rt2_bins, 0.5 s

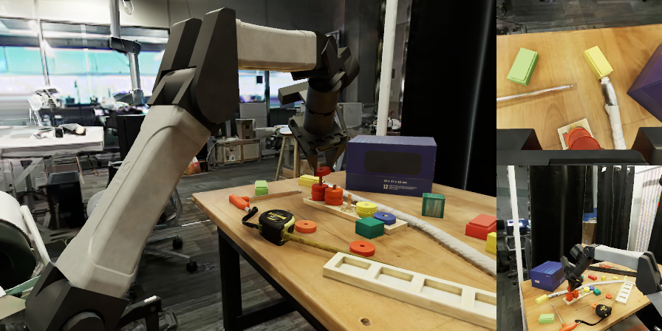R 514 150 84, 38 52 -77, 92 -34 22, 32. Camera 14 -326 234, 54 82 -20, 83 -55 -2

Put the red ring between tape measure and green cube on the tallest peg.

0 128 131 124 131 131 130 193
